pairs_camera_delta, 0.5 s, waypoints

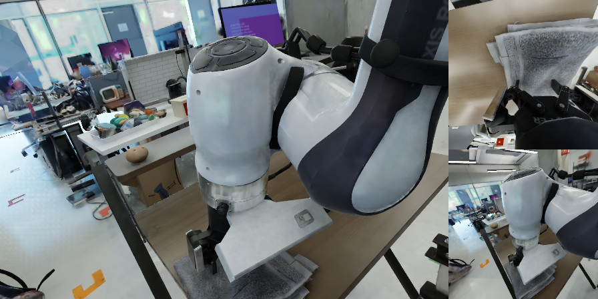R 19 181 445, 5 78 62, -87 33 -35, 83. Camera 357, -20 -89 -40

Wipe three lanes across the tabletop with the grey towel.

position x=-36 y=-4 z=+76 rotation rx=+2.8 ry=+0.6 rz=+0.4 grip=-1
